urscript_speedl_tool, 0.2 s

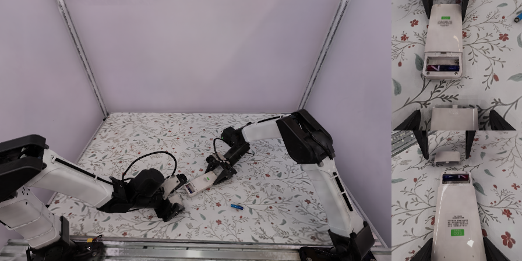R 53 639 459, -71 56 -42, -52 0 86, 54. L -83 632 356, 60 72 36, 52 -1 -85, 79. Camera 653, -1 65 76, 100 2 0

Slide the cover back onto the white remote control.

speedl(in_tool([0.000, 0.000, 0.000, 0.00, 0.00, 0.00]), a=5) # right
rq_move(170) # right
speedl(in_tool([0.001, 0.001, 0.001, 0.00, 0.00, 0.00]), a=5) # left
rq_move(32) # left
